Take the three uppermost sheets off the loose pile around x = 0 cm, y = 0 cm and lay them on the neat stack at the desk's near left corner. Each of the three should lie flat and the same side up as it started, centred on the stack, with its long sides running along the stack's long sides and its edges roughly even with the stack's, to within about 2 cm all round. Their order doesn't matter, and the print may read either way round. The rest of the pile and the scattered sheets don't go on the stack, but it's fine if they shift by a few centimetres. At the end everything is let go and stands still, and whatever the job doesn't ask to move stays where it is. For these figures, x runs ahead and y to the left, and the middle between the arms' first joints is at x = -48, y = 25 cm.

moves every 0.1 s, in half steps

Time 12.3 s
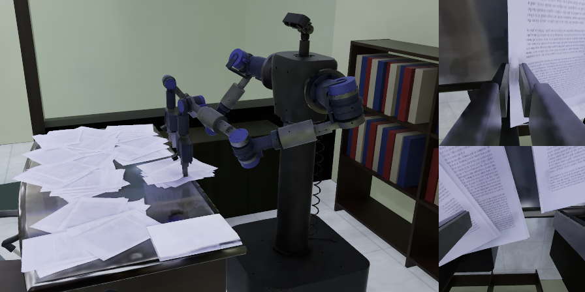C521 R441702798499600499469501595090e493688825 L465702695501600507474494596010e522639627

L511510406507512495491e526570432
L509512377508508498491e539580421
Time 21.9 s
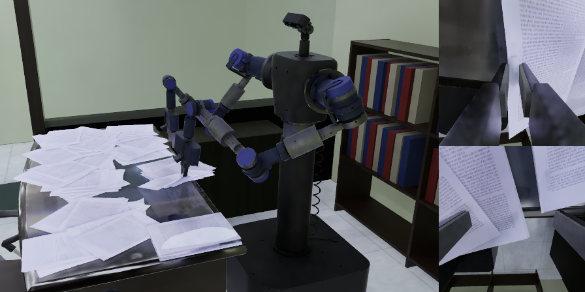C521 R441702798499600499469501595090e493688825 L464700694487598517446478581010e528652619

L481514341496514500491e535550433
L489518329494512499491e540548433
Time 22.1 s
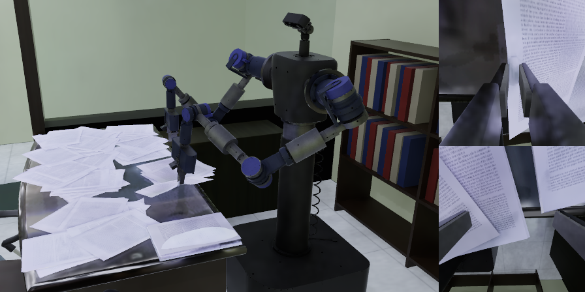C521 R441702798499600499469501595090e493688825 L461702672488598516452480586010e533659609

L499522324494510499491e544546433
L510524320493510496491e548544438
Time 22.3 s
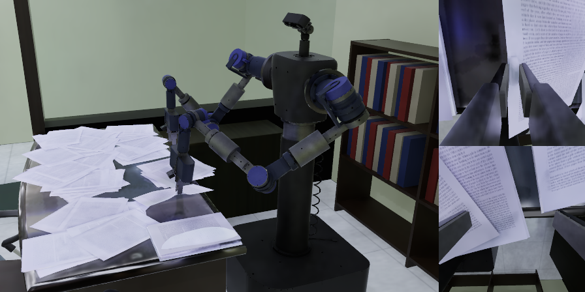C521 R441702798499600499469501595090e493688825 L461704653489598514457483588010e538664602

L524524317491510495491e549540440
L534522322491508495491e551536441
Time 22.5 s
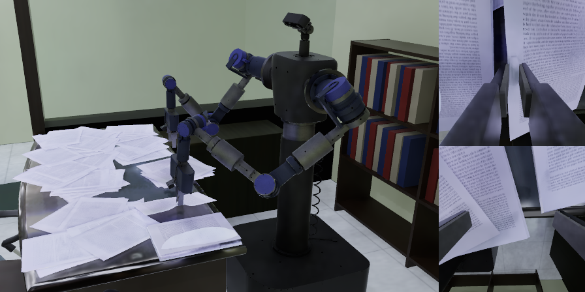C521 R441702798499600499469501595090e493688825 L464706633491599511461486591010e543668596

L542520329492506493491e551532446
L549518342494506494491e549528452
